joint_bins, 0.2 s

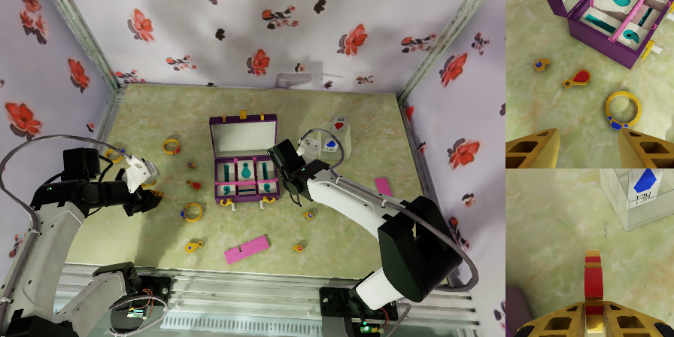R joints 37 98 61 -26 35 48, 364 -150 89, 64 -23 -73, -34 -94 0, 10. L joints 12 60 45 -51 39 54, 238 250 148, 44 -54 -72, -76 -65 1, 40. Camera -21 -15 784, 47 2 -88, 6 -100 1

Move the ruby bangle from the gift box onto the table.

128 134 121 141 128 128 12 128 128 128 128 128 128 103
